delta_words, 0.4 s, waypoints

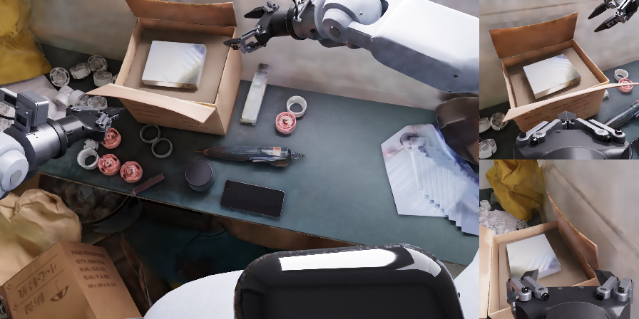R -9 688 608, -68 60 42, 52 -1 86, 89. L -246 708 410, 44 62 65, 84 -3 -54, 0. Camera 989, 0 92 39, 100 0 0

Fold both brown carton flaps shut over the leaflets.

R left 12 up 6 away 35 tipaway 1 cw 2 tipleft 2 open 1 L right 21 down 8 away 54 tipleft 1
